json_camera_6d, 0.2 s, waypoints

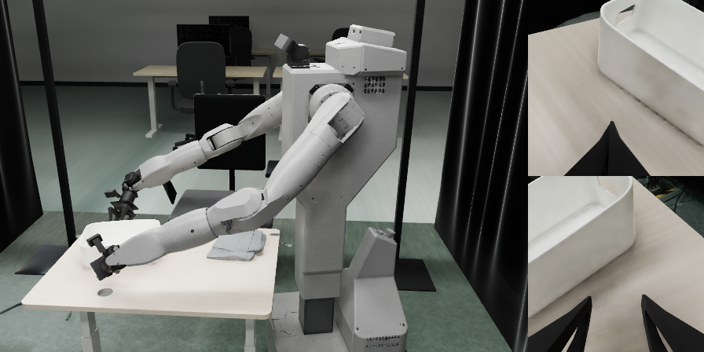R -590 192 2034, -20 80 -56, -88 10 46, 50. L -538 308 1710, -44 29 85, 72 -45 52, 0. Base. Camera 930, 0 -94 -34
{"right": {"position": [-0.590, 0.192, 2.034], "rotation": [-0.424, -0.588, -0.689, -0.884, 0.102, 0.457], "gripper": 0.050}, "left": {"position": [-0.538, 0.308, 1.710], "rotation": [-0.537, -0.844, 0.008, 0.722, -0.454, 0.523], "gripper": 0.000}, "base": [0.000, 0.000, 0.000]}

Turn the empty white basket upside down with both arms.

{"right": {"position": [-0.590, 0.193, 2.034], "rotation": [-0.425, -0.587, -0.689, -0.883, 0.102, 0.457], "gripper": 0.052}, "left": {"position": [-0.538, 0.307, 1.711], "rotation": [-0.535, -0.845, 0.009, 0.722, -0.453, 0.523], "gripper": 0.000}, "base": [0.000, 0.000, 0.000]}
